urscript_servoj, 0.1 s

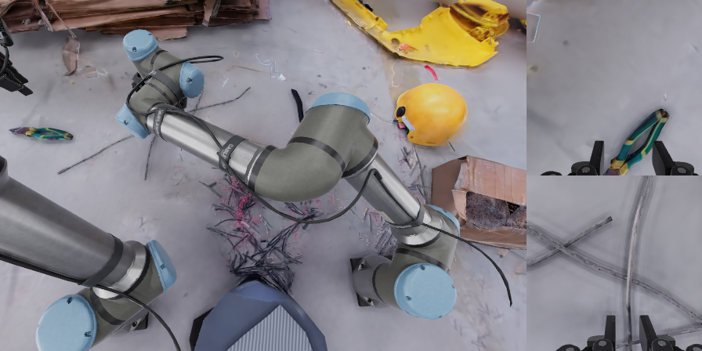R joints -35 -151 -40 -80 91 -2, 594 244 32, 0 0 -100, 83 -55 0, 23. L joints -56 -116 -80 -74 91 95, 624 647 181, 0 0 -100, -88 -48 1, 44. Camera 115 17 758, 32 -8 -94, -8 -100 6
servoj([-0.6098, -2.6375, -0.7007, -1.4032, 1.5800, -0.0270]) # right
rq_move(187) # right
servoj([-0.9721, -2.0297, -1.3897, -1.2830, 1.5950, 1.6634]) # left
rq_move(128) # left

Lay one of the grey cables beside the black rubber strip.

servoj([-0.6097, -2.6401, -0.6994, -1.4028, 1.5796, -0.0271]) # right
